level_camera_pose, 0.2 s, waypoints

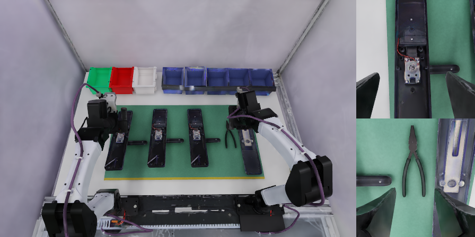R 273 848 435, -2 86 50, 100 1 2, 51. L -259 799 410, 0 72 70, 100 -1 1, 84. Camera 972, 1 88 48, 100 -1 0
R568712359498586550600501502051 L435700353500572570600499501084

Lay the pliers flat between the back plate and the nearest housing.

R570705351499584554600500502052
